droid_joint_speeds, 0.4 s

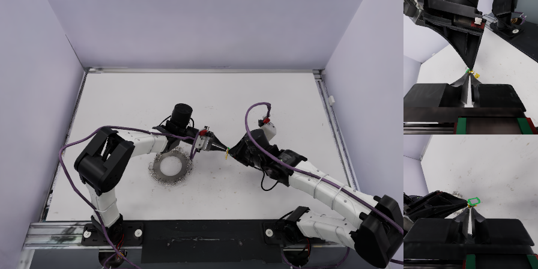R joints 40 63 41 -21 13 62, 246 -104 142, 69 30 -66, -21 -78 -58, 3. L joints -37 106 58 20 68 50, 261 -71 135, -29 -94 -19, -85 34 -39, 3. Camera -172 9 946, 52 0 -86, -1 -100 0

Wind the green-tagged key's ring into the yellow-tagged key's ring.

[-0.01, -0.01, 0.00, 0.00, -0.01, 0.00, 1.00, 0.00, 0.01, -0.02, 0.07, 0.02, -0.03, 1.00]
